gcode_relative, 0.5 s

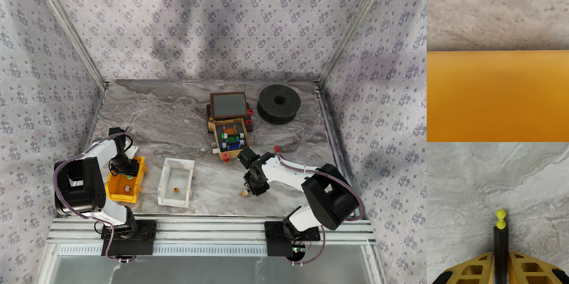R 168 -175 14, 0 0 -100, -89 -46 0, 9. L 224 342 25, -2 2 -100, -10 -99 -2, 25. Camera -138 -15 952, 49 1 -87, 1 -100 0

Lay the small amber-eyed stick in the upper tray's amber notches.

T1 G91 G1 X0.0 Y0.0 Z0.0 A0.0 B0.0 C0.0 S0.0
T2 G91 G1 X0.5 Y0.0 Z0.3 A0.0 B0.2 C-0.2 S40.1
